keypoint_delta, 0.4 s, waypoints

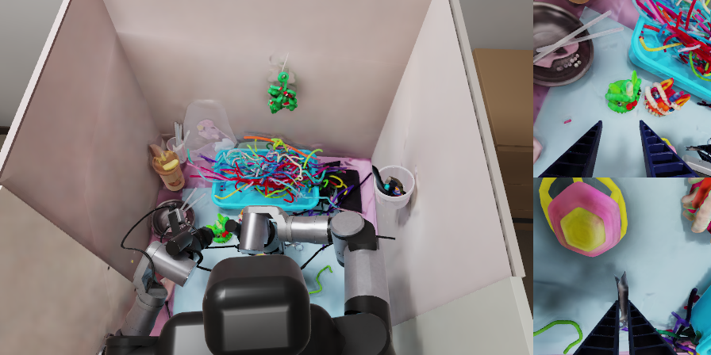R 43 1268 377, 25 96 9, -15 -6 99, 10. L -206 1172 386, 12 81 57, 88 -35 31, 45. Camera 1319, -1 90 44, 100 1 0

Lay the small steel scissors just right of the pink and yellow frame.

R508505485496499490512501470 L501499499496501500504498502
